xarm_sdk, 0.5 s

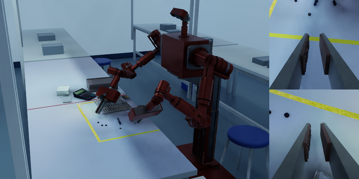R 558 -78 36, 62 38 -68, 49 -87 -5, 14. L 431 296 117, 10 -70 -71, -99 -14 0, 15. Camera 944 1676 839, -32 -88 -34, -94 34 0
right.set_servo_cartesian([557.6, -77.8, 36.0, -175.9, -46.8, 26.1])
right.set_gripper_position(126)
left.set_servo_cartesian([430.6, 295.7, 116.6, -179.6, -45.0, -82.1])
left.set_gripper_position(133)

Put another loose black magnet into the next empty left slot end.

right.set_servo_cartesian([576.5, 3.0, 24.5, -179.0, -45.1, 28.9])
right.set_gripper_position(133)
left.set_servo_cartesian([430.6, 295.7, 116.4, -179.6, -44.9, -82.1])
left.set_gripper_position(135)
